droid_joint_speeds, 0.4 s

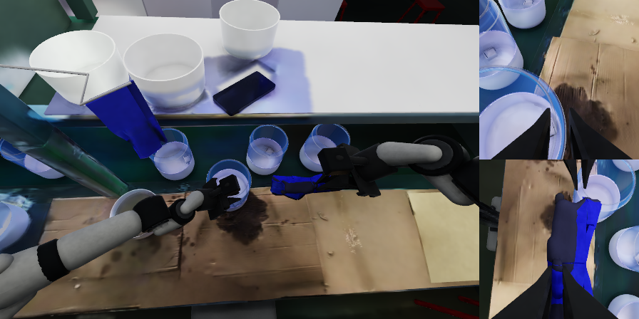R joints -82 92 -60 -126 40 17 -79, 328 -183 388, -4 50 -86, 100 9 1, 9. L joints -55 64 -73 -128 47 16 -17, 367 -4 209, 23 -78 -58, -96 -26 -4, 17. Camera 183 22 778, 48 -6 -87, -4 -100 5

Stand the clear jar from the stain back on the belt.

[0.00, 0.00, 0.00, 0.00, 0.00, 0.00, 0.00, 1.00, 0.02, -0.01, -0.01, 0.01, -0.02, -0.01, 0.01, 0.80]
